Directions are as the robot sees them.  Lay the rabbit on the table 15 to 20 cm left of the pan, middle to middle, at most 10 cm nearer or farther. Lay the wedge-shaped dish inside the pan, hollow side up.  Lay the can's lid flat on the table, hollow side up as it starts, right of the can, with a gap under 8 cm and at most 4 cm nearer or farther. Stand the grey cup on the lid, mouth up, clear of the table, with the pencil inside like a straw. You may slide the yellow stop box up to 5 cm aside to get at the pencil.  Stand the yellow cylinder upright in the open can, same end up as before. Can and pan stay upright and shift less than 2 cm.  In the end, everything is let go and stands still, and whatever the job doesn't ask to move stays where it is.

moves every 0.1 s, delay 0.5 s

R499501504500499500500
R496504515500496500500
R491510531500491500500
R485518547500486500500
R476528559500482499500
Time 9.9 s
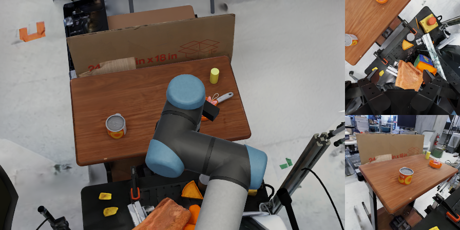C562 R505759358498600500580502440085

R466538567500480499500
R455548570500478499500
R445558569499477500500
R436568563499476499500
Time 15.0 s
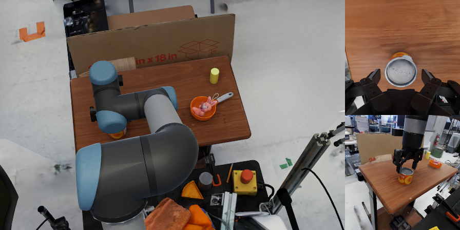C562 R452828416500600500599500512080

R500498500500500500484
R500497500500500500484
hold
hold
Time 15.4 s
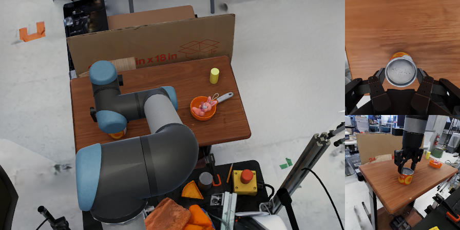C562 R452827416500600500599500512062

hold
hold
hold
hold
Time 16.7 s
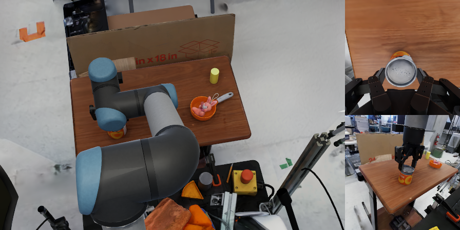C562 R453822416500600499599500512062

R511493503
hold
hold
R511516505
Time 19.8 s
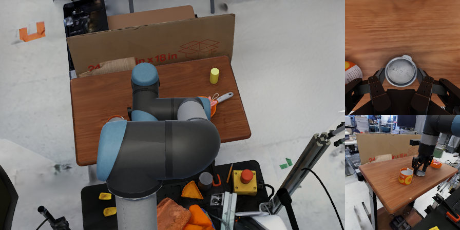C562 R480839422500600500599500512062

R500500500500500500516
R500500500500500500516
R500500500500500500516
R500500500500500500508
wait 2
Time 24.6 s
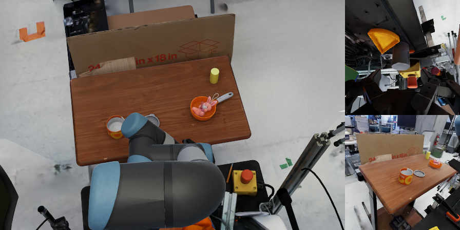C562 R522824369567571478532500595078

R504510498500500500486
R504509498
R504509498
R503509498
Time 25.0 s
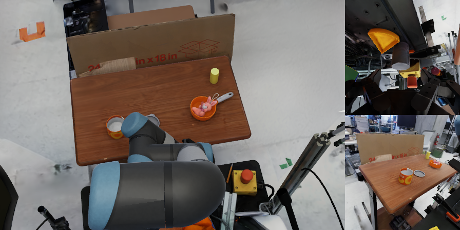C562 R522824369567571478531500595076

R503508498
R503507499
R503506499
R503506499
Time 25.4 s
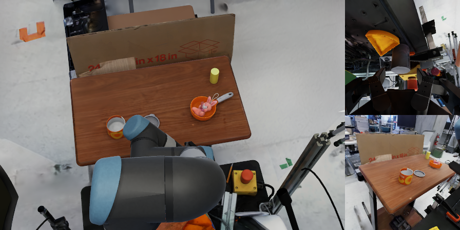C562 R523827368567571478531500595062

R503506498
R503505498
R502505499
R502504499
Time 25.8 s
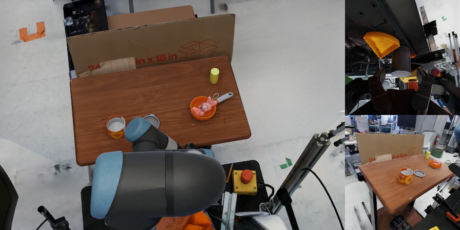C562 R524829368567571478531500595062

R502504499
R502503499
R502504499
R502504499
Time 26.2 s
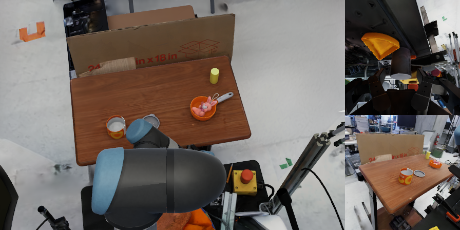C562 R525831367567571478531500595062

R502504498
R501503499
R501503499
R501503499
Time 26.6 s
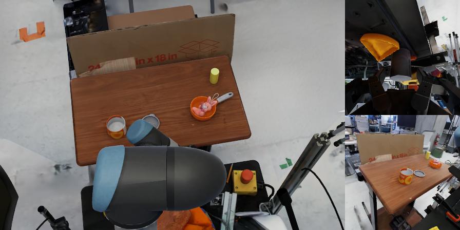C562 R525832367567571478531500595062

R501503499
R501504499
R502504499
R501503499
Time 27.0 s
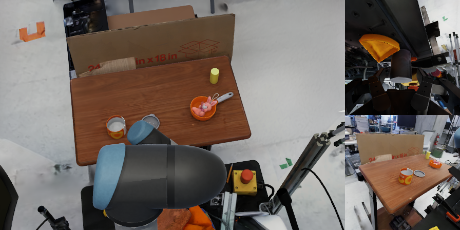C562 R526833367567571478531500595062

hold
hold
hold
hold
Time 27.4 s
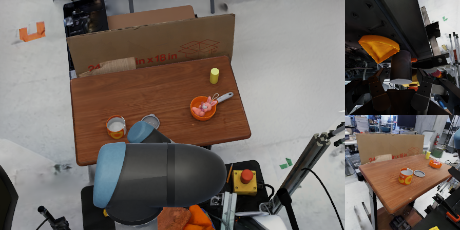C562 R526834367567571478531500595062

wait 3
R500500500500500500462
R500500500500500500462
R500500500500500500464
R500500500500500500480
R500500500500500500484
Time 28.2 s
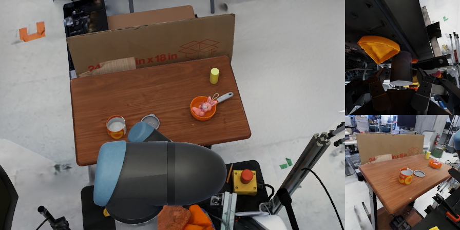C562 R526834367567571478531500595062

R500500500500500500484
R500500500500500500484
hold
hold
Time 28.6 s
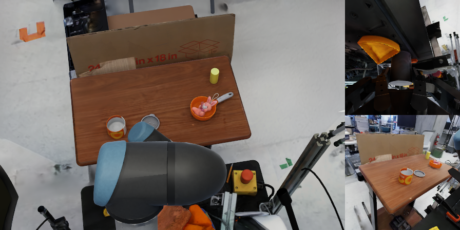C562 R526834367567571478531500595040

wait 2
R500495500
R500489500
R500483501
R500480501
R500484502502500502490
R499488502503501504490
R498493503506503511490
R497493504509504516490
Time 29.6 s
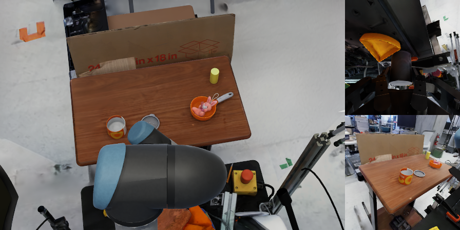C562 R526831367567571478531500595040

R498494505511505520490
R497494505511505520490
R497494505511505520490
R497493505511504519490
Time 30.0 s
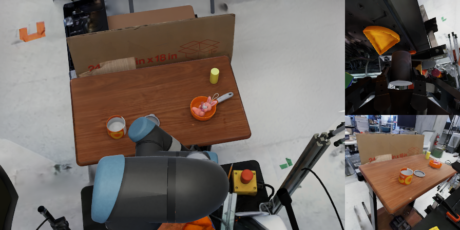C562 R526827367563575479533499594040

R497493505511504519490
R497493505511505520490
R497493505511505520490
R497493505511505520490
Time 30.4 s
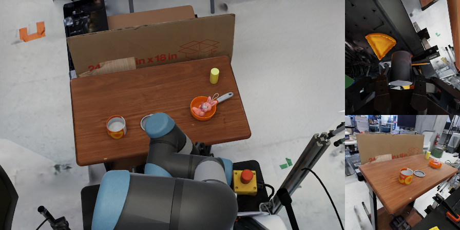C562 R524825369541590488540494592040

R498495504507503513490
R499496502504502508490
R500498501
hold
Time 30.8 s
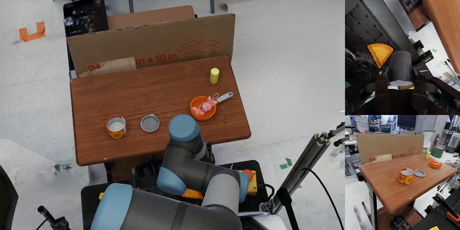C562 R523823371517599500547492588040

hold
hold
hold
R498500507502500501490
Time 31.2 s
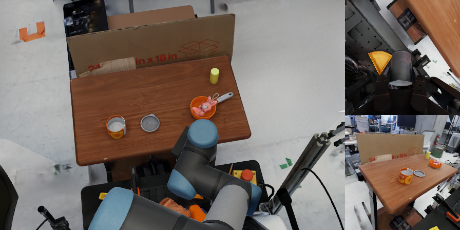C562 R523822372504600507551492586040

R493501525505502505490
R485504551510505510490
R476507575513507516490
R467510591516508520490
R460513598516507524490
R454515596516506527490
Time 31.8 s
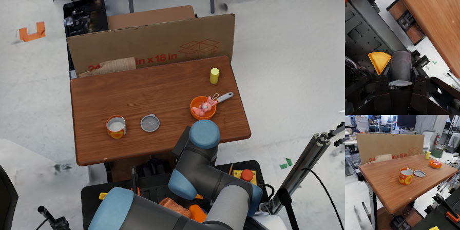C562 R522822374503599510551490585040

R452517588514505528490
R453518574511503526490
R457518558508501523490
R465515540506500518490
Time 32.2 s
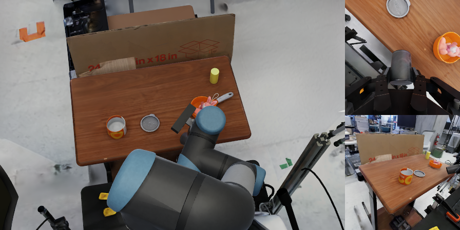C562 R513825405482594530562487577040

R477510523504500512490
R489505509501500505490
R496502502
R498501500
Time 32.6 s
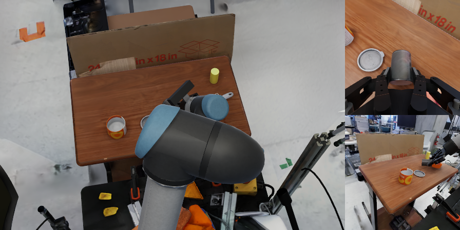C562 R498831435456577546568496573040

hold
hold
hold
hold
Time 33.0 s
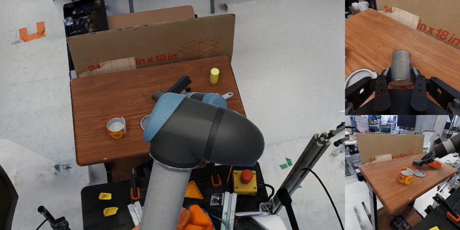C562 R493834441448571548569500573040

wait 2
R500501500
R500502500
R500503500
R500503500
R500503500
R500503500
R500503500
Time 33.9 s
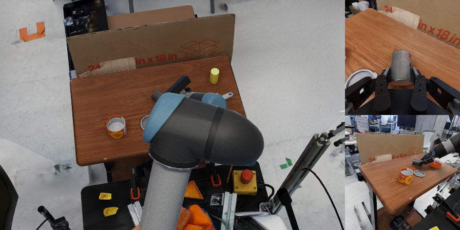C562 R492834441448571548568501573040

R500503500
R500503500
R500503500
hold
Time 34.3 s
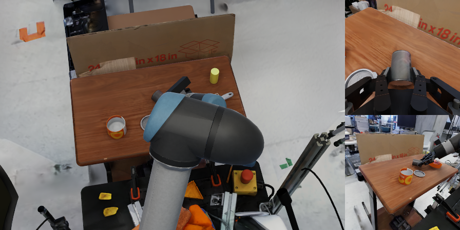C562 R492835441448571548568501573040

hold
hold
hold
hold
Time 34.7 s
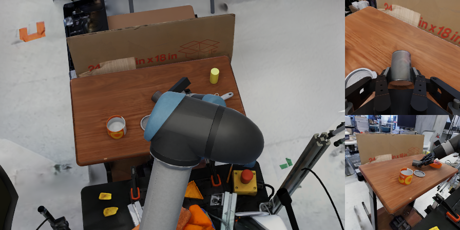C562 R492836441448571548568501573040

R500500500501500500518
R500500500500500500518
R500500500500500500518
R500500500500500500509
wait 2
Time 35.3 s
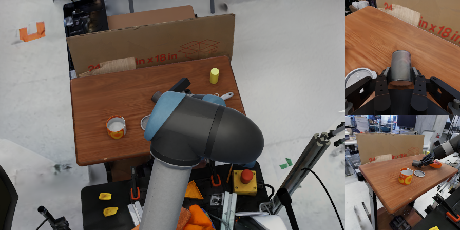C562 R492836441448571548568500573040

hold
hold
hold
hold
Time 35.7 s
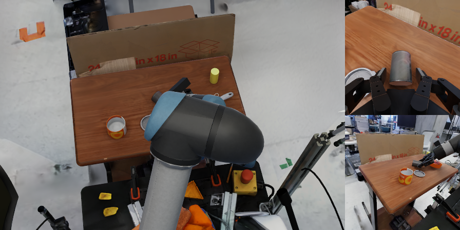C562 R492836441448571549568500573058

hold
R500500500494500494500
R500500501489500487500
R499499502485500482500
R499498502486500482500
R499497502486500483500
R499497502486500483500
R499497503486500482500
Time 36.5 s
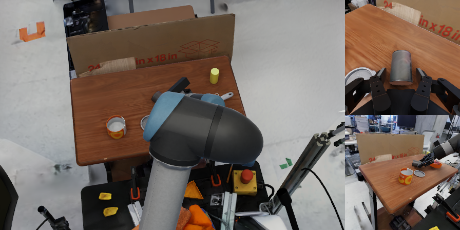C562 R492837441453577543568501573058

R499497503486500482500
R499496502486500482500
R499497502485500483500
R498498502485500483500
